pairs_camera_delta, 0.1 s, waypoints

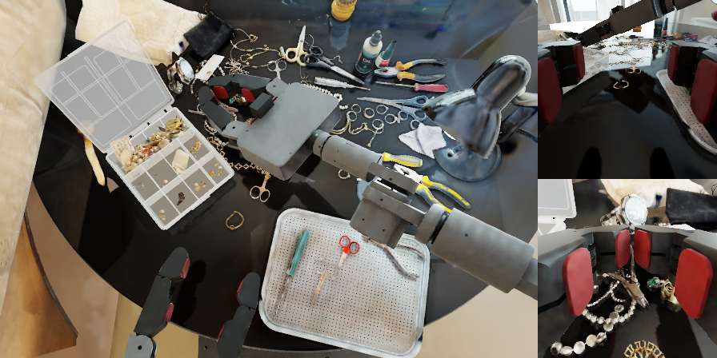R -128 -191 816, -72 -43 54, 64 -71 29, 11. L -89 155 630, 31 -84 45, 94 34 -3, 106. Camera 753, 3 -30 -95

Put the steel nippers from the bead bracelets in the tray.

R: position x=-2 y=+1 z=+4 rotation rx=+1.0 ry=-0.2 rz=-0.3 grip=+5 | L: position x=+0 y=+0 z=+0 rotation rx=+0.0 ry=+0.0 rz=+0.1 grip=-1
